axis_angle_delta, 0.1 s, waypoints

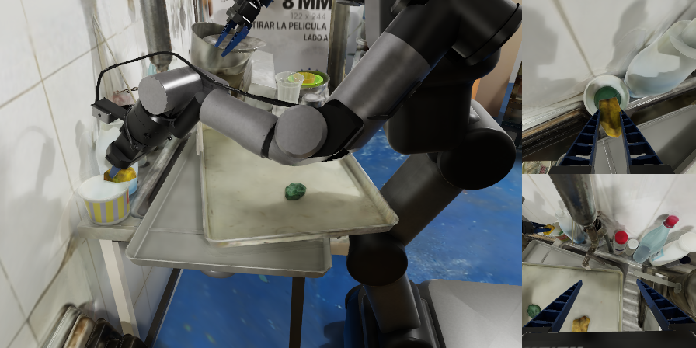R 443 -269 457, 57 24 -78, 37 -93 0, 101. L 596 142 289, 64 -18 -75, -28 -96 0, 31. Camera 190 879 748, 11 -85 -51, -99 -12 0

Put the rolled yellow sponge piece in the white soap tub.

right position: 0.0 0.0 0.0; rotation: -0.30 0.83 -0.47 0.1
left position: 2.6 0.1 -0.2; rotation: -0.08 0.01 1.00 1.1; gripper: 1.7
